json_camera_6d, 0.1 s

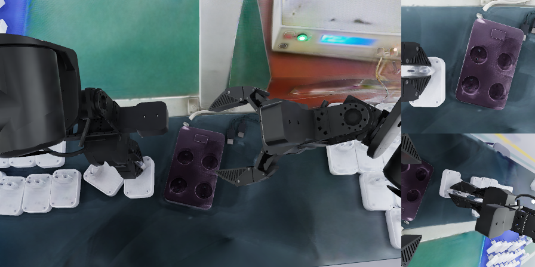R 18 14 582, -74 16 65, -10 -99 14, 103. L -135 65 678, 13 38 92, 3 92 -39, 14. Camera 757, 0 -32 -95
{"right": {"position": [0.018, 0.014, 0.582], "rotation": [-0.668, -0.039, -0.743, -0.095, -0.986, 0.138], "gripper": 0.103}, "left": {"position": [-0.135, 0.065, 0.678], "rotation": [0.992, -0.072, -0.107, 0.026, 0.922, -0.386], "gripper": 0.014}}

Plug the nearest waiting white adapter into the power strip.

{"right": {"position": [0.010, 0.022, 0.588], "rotation": [-0.627, 0.103, -0.772, -0.154, -0.988, -0.007], "gripper": 0.101}, "left": {"position": [-0.137, 0.061, 0.673], "rotation": [0.968, -0.173, -0.180, 0.077, 0.894, -0.442], "gripper": 0.000}}
